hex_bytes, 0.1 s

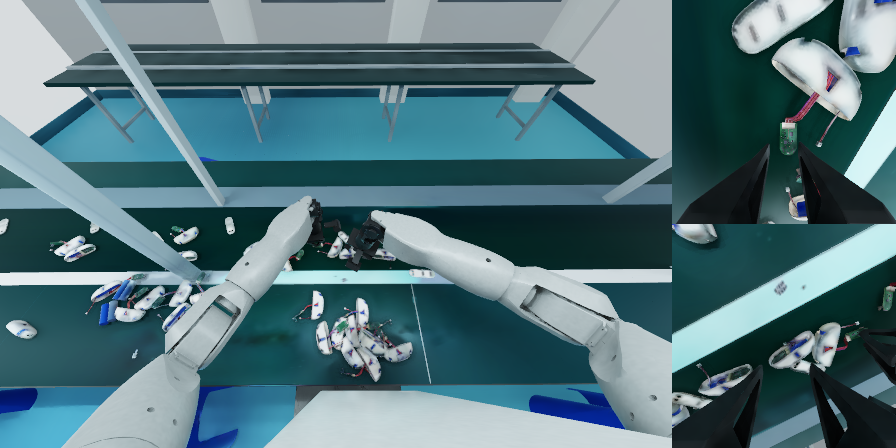R 76 700 371, -17 98 9, -89 -20 42, 55. L -83 756 451, 3 100 0, 18 -1 -98, 34. Base. Head 0 54. Camera 791, 0 81 58, 100 0 0

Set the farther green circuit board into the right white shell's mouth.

8008008008008008006228057FB8248008008009DB800800800800800
